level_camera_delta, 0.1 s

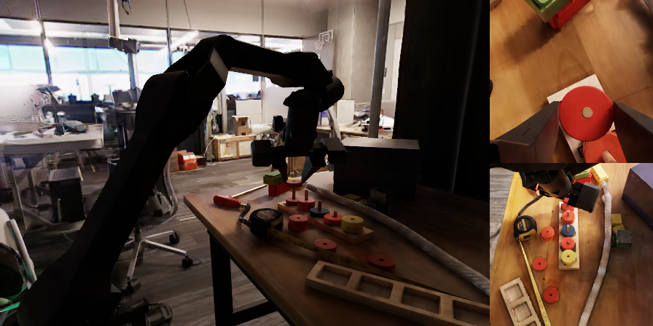R 102 179 657, -3 89 45, 100 0 6, 34. Camera 249, 0 21 98, 100 2 0

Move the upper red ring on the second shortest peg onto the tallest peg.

R500510500500494500497
